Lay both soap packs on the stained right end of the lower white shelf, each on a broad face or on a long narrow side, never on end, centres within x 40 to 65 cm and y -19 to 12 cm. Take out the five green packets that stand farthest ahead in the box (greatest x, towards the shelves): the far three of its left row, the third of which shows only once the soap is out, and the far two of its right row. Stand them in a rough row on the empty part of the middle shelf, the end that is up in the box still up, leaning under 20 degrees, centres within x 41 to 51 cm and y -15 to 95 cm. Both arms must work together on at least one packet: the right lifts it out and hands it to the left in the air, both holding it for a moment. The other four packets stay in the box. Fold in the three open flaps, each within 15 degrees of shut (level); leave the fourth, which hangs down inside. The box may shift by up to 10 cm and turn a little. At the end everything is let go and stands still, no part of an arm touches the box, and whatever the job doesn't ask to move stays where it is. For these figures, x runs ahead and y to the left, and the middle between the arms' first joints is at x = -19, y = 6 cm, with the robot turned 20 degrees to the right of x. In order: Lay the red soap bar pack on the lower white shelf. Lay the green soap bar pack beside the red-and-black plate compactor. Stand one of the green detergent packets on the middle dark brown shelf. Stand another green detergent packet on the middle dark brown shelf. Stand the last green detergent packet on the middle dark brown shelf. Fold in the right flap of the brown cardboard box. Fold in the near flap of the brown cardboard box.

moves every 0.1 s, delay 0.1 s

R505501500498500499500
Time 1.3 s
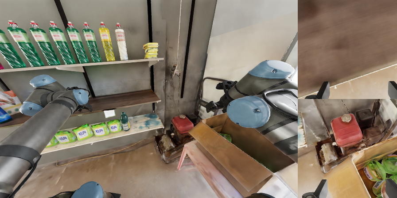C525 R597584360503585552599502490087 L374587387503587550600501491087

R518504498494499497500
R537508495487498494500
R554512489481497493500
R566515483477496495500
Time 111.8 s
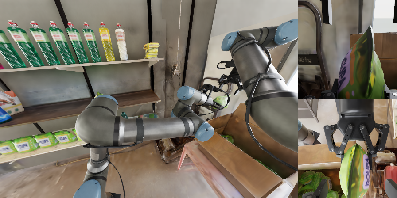C525 R616560372461591488470500595087 L611580372586543527530500404057

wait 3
L490499512500497500490
L460496545499489500490
L412492589498476499490
L425491573499480499490
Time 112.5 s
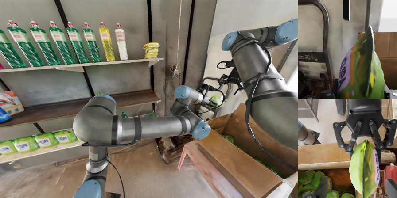C525 R616560372461591488470500595087 L599579385582544536541499409057

L394491587498474499490
L351491599498466498490
L363493589498469498490
L342494575499466498490
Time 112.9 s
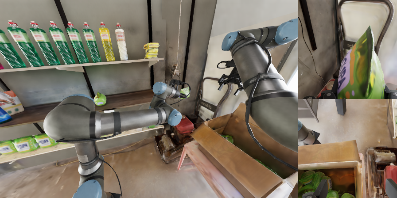C525 R616560372461591488470500595087 L551576420563544564573496431057

L310497564499461497490
L325497558499464497490
L326500530500465496490
L315505509501462497490
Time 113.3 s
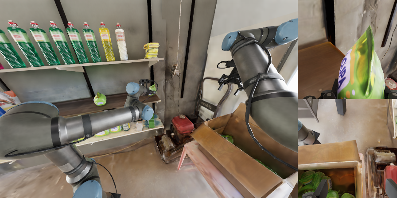C525 R616560372461591488470500595087 L499576437537543583593492463057

L332505506501466498490
L356505486502470498490
L369508475502472497490
L382507476502475498490
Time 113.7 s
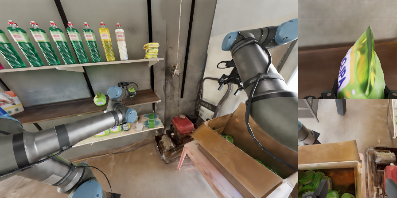C525 R616560372461591488470500595087 L435579435497541591599490508057

L419505476502482498490
L452505483501489499490
L458504486501490499490
L490501497
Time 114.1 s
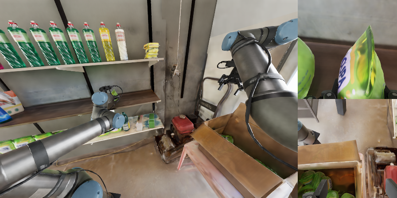C525 R616560372461591488470500595087 L411580428481539590596488525057

hold
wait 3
L500508500
L500523500
L500531500
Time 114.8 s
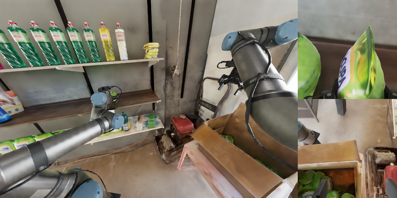C525 R616560372461591488470500595087 L411583428481539590596488525057

L500521500
L500506500
L500504499
L500504499
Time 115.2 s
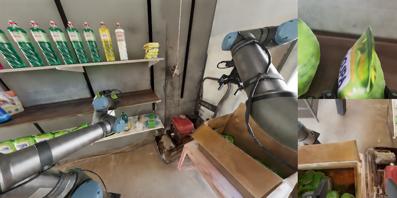C525 R616560372461591488470500595087 L411587428481538590596487525057

L500504499
L500504500
L500504500
L500504500
L500504500
L500504500
L500504500
L500504500
L500504500
L500504500
L500503500499500500530
L500503500499500500530
L500503500499500500530
L500501500500500501524
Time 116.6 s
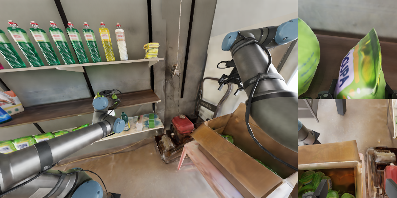C525 R616560372461591488470500595087 L411588428481539590596487525076

L500501500500500500511
hold
hold
hold
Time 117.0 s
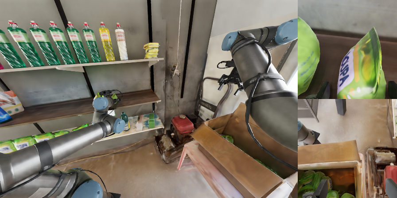C525 R616560372461591488470500595087 L411588428481539590596487525087

hold
L502496492
L506488473
L508479450
L505477437501501501500
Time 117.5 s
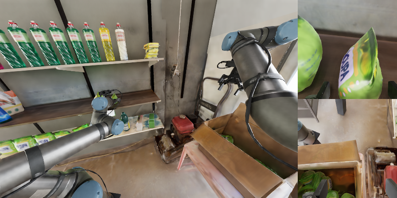C525 R616560372461591488470500595087 L413585420481539590596488526087

L499483441
L497491459502501501500
L498496481
L500499495
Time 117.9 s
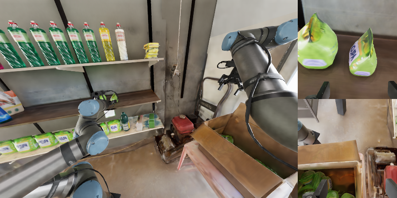C525 R616560372461591488470500595087 L412580404481537591596488524087

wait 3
R502503500
R507512499500499499500
R515524496
R523536491501497499500
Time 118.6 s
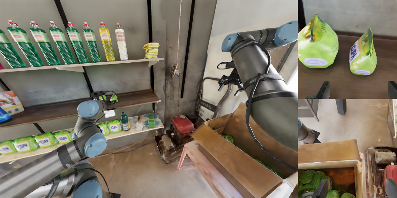C525 R619564372461591487469501595087 L412580403482537591596488524087

R529547486501496499500
R531558481501495499500
R532566474501495499500
R531571467501494499500
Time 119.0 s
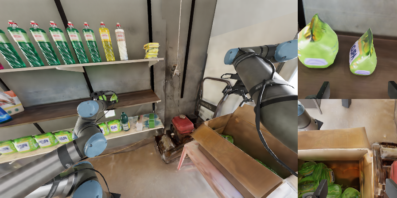C525 R629584366463592486465500594087 L412580403482537591596488524087

R529574460501494499500
R524574456500494499500
R519571454500495499500
R513564455500495499500
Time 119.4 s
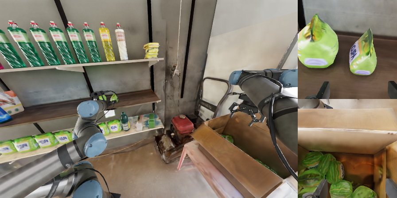C525 R639610351465592483458500591087 L412580403482537591596488524087

R509555459500496500500
R505542467500496500500
R503526479
R501511491
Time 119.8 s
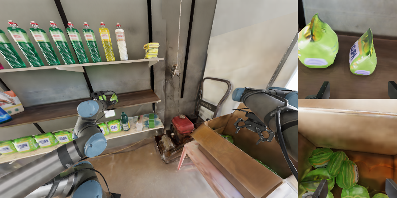C525 R641627338466592482453500588087 L412580403482537591596488524087

R500502498
hold
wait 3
R501510501
R503533504500501500500
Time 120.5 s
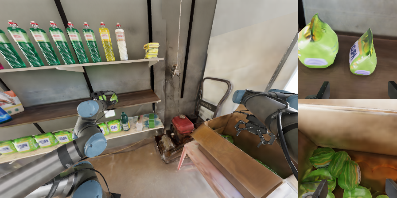C525 R641628338466592482453500588087 L412580403482537591596488524087

R505563506500502500500
R504585503500503500500
R501590497500503500500
R497579492500503500500
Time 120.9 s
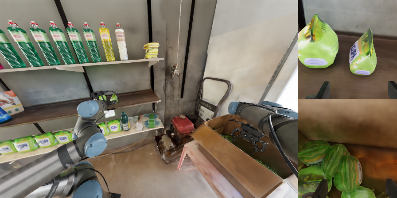C525 R642654339466593483456500590087 L412580403482537591596488524087

R497553493
R498525496
R500507499
hold
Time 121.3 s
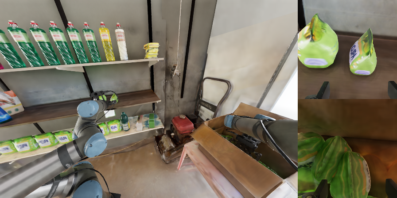C525 R642668337466593484457500590087 L412580403482537591596488524087

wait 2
R500507500
R500512500
R500516499
R500515499
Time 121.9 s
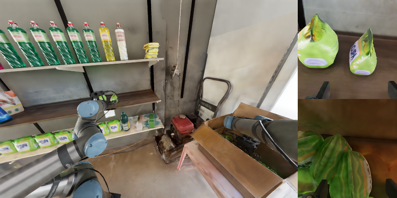C525 R642671337466593484457500590087 L412580403482537591596488524087

R500514499
R499512500
R500511500
R500510500
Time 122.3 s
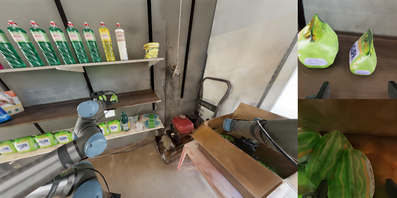C525 R641675337466593484457500590087 L412580403482537591596488524087

R500509500
R499508500
R499508500
R500507500
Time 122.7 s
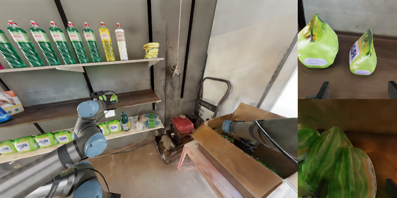C525 R641678337466593484457500590087 L412580403482537591596488524087

R500507500
R500505500
R500505500
R500504500
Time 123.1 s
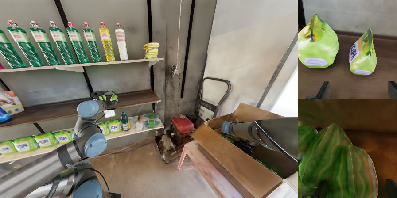C525 R641680337466593484457500590087 L412580403482537591596488524087

R500505500
R500505500
R500505500
R500504500
